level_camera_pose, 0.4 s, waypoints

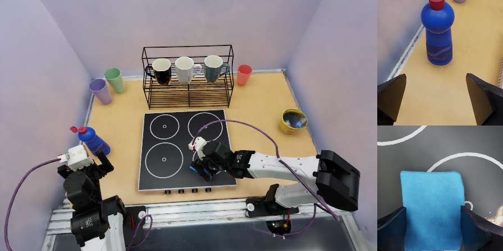R 49 818 301, -55 75 37, 56 1 83, 65. L -363 677 272, -42 23 88, 90 -1 44, 84. Camera 879, -1 85 52, 100 2 0
R512705325445575537556501583065 L409669318458523588590499544084

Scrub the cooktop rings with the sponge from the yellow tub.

R513705325445575537556501583025 L409669318458523588590499544085
